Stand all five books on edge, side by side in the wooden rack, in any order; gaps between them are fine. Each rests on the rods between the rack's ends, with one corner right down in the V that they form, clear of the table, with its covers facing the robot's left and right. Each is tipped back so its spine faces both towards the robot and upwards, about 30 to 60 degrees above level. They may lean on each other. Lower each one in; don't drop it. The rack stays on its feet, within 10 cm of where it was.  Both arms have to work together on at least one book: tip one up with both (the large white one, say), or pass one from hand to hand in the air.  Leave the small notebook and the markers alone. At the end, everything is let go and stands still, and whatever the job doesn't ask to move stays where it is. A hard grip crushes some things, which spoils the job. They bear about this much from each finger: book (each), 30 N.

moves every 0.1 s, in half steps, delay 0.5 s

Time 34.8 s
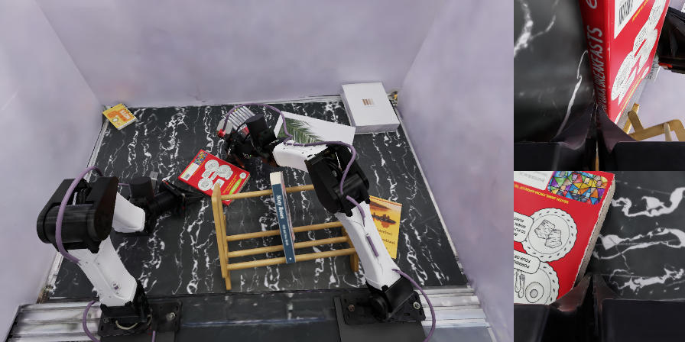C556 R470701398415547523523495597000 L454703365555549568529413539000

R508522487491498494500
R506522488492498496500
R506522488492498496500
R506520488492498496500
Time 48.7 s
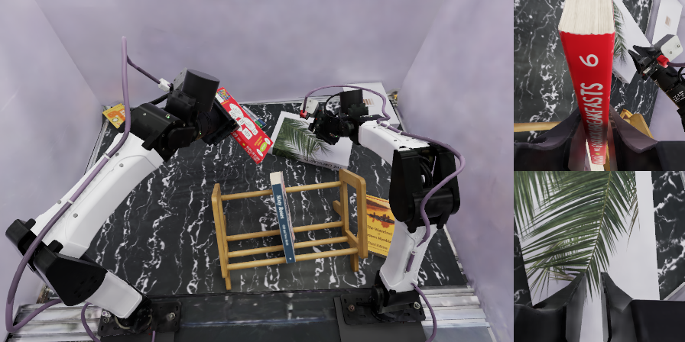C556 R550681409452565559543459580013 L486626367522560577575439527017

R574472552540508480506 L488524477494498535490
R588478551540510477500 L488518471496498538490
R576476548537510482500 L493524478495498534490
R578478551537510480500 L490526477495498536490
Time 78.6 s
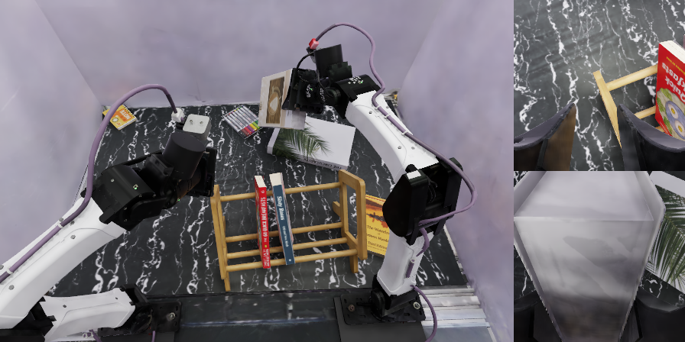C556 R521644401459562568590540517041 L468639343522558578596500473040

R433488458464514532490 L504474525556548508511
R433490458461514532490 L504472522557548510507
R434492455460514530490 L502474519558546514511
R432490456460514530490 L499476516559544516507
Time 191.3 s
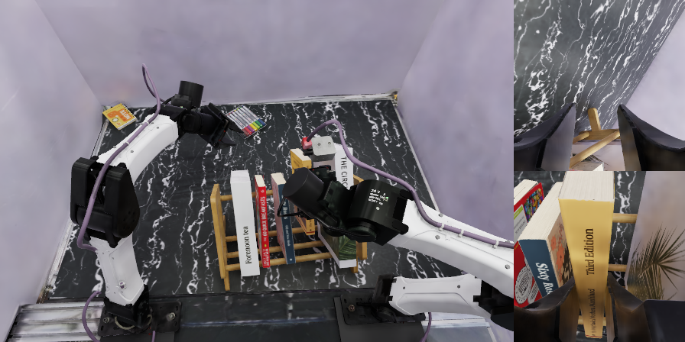C556 R527648331488563577599501515019 L485665392551572547553430548039

R500546490490500500490
R501542492492498499490
R503546490490498497490
R506544491491498494490
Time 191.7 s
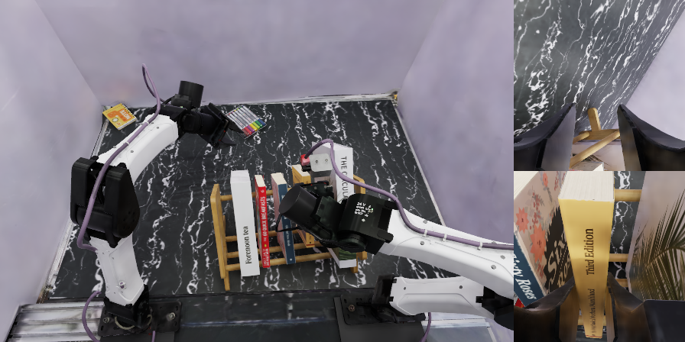C556 R528659329491566574599500513019 L485665392551572547553430548039

R507536492492498496490
R505534494492500496490
R507536492494500495490
R507536492494498495490
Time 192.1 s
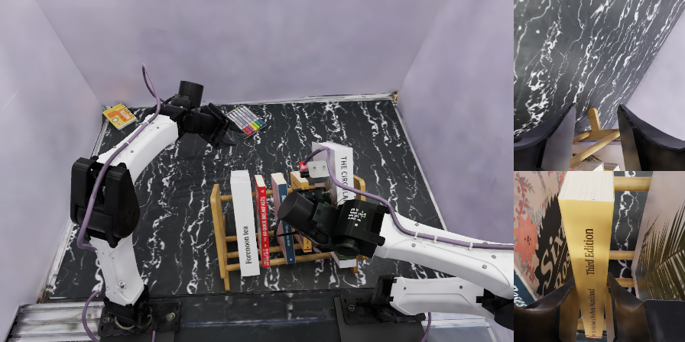C556 R527664329490567573599501512019 L485665392551572547553430548039

R510538493492498493490
R510532493492498493490
R510528493492498493490
R508528494492498493490
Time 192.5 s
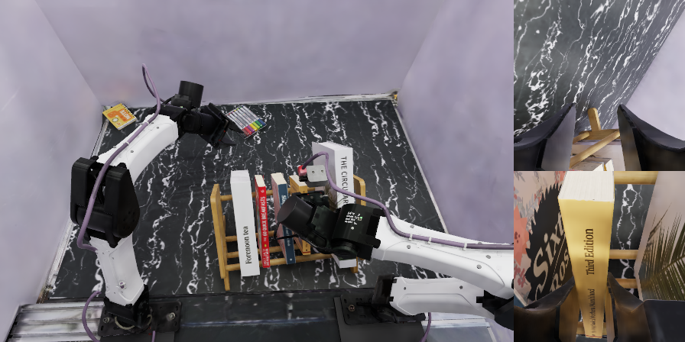C556 R527667329490568573599502512019 L485665392551572547553430548039

R507528492494498492490
R507528492493498490490
R507528492493498490490
R508528494493498490490
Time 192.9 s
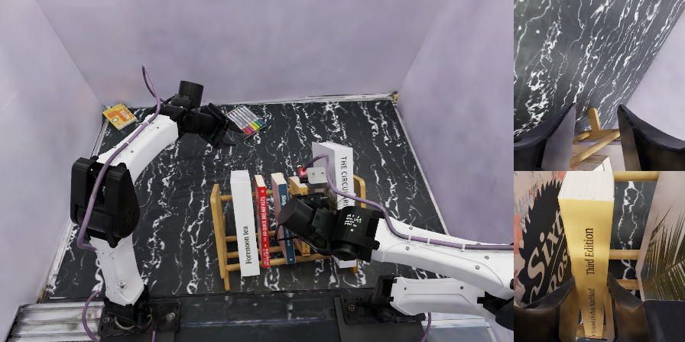C556 R527668329489567573599503512019 L485665392551572547553430548039

R508526494493498490490
R508526494493498490490
R510524493493498490490
R510524493493498490490
R510522493494498492490
R508520491494498492490
R508518491494498492490
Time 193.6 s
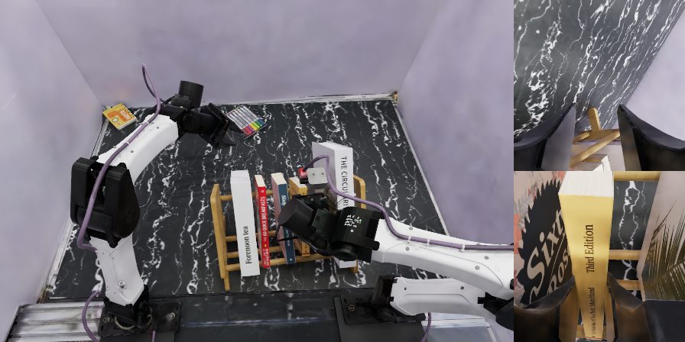C556 R527669329489567573599503512019 L485665392551572547553430548039

R510518493494498492490
R510518493494500492490
R510518493495500494490
R510518493495498494490
R510516493495498494490
R510516493494498492490
R508518491494498492490
R510518493494498492490
R510516493495498494490
R506510495496500495514
R503506498498500497513
R503506498496500495511
R502496499
R505478486
R506466475
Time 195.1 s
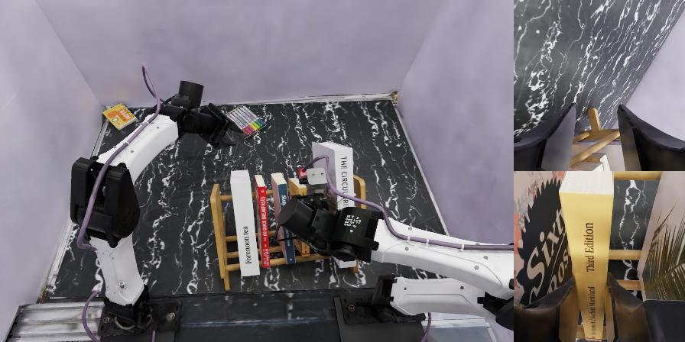C556 R527669329489567573599503513019 L485665392551572547553430548039

R510446457
R515424444
R520394453
R532380466504506502500
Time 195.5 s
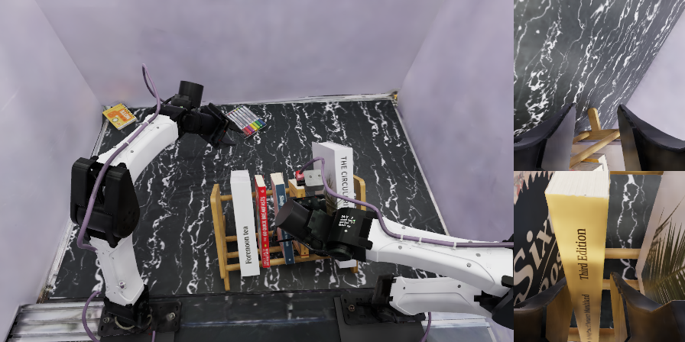C556 R527672328491569572599500513030 L485665392551572547553430548039

R538366487504510499500
R540360500504508495500
R540360507504506492500
R542364509503506488500
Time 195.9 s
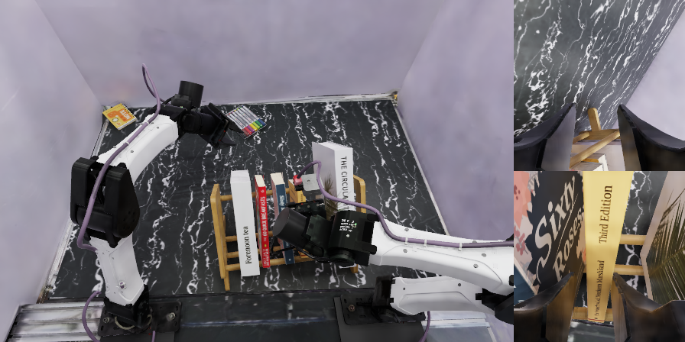C556 R525666321487570570599502516030 L485665392551572547553430548039

R545410506502504486500
R547450502501502484500
R549486498500502483500
R540490497502502486500
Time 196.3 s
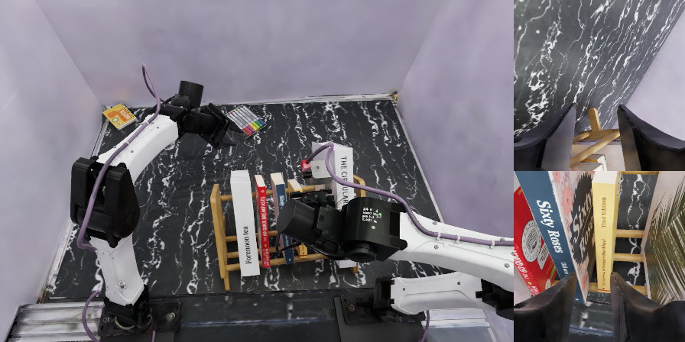C556 R524645320484569571599508515030 L485665392551572547553430548039

R533486498503500490500
R527484500502500493500
R523482500504500495500
R517482502
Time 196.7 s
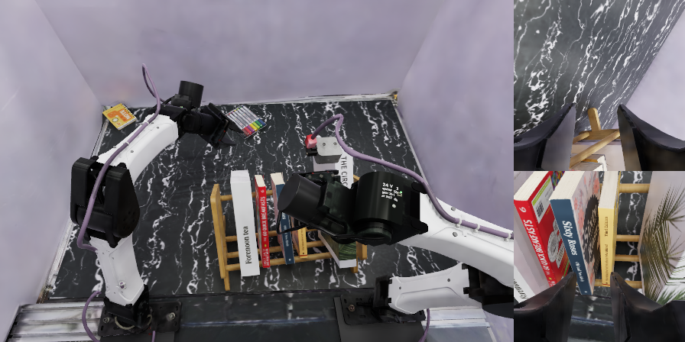C556 R525636321487569571599506513030 L485665392551572547553430548039

R512488503
R508494501
R504496502
hold
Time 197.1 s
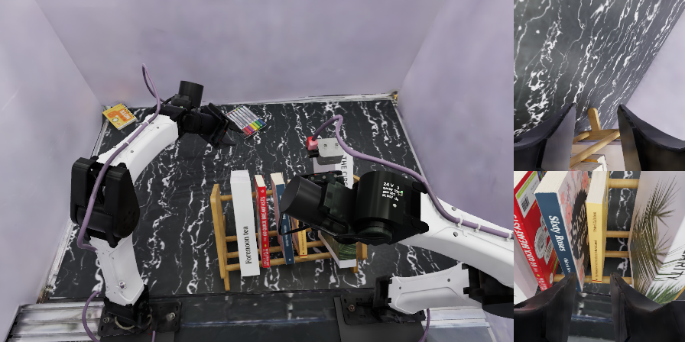C556 R528635320489570571599502514030 L485665392551572547553430548039

hold
R496500501
R496500501
R496500501
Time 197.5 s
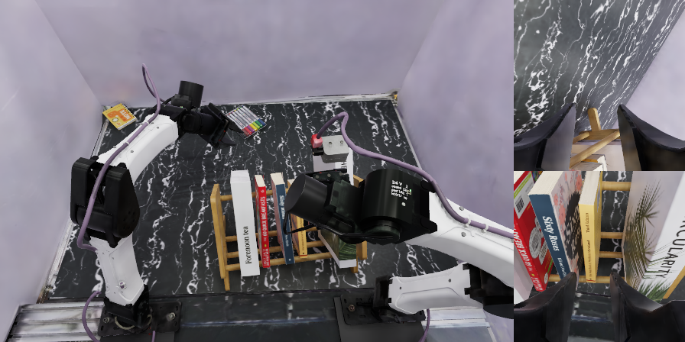C556 R530634321490569572599501513030 L485665392551572547553430548039

R496500501
R496500501
R496500501
R496500501
R494500499
R494500499
R497502500
R497502500
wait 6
